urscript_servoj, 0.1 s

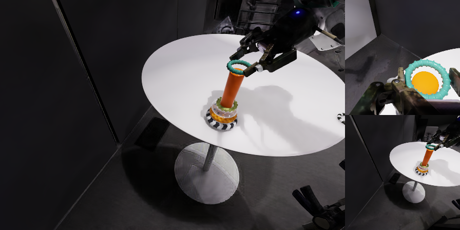R joints -5 15 9 -125 73 126 52, 572 202 210, 14 81 -57, 98 -18 0, 65. Camera 294 519 431, 62 -29 -73, -42 -91 0
servoj([-0.0792, 0.2580, 0.1515, -2.1772, 1.2680, 2.2057, 0.8995])
rq_move(66)

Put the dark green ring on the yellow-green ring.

servoj([-0.0787, 0.2999, 0.1542, -2.1721, 1.2933, 2.2243, 0.8494])
rq_move(183)
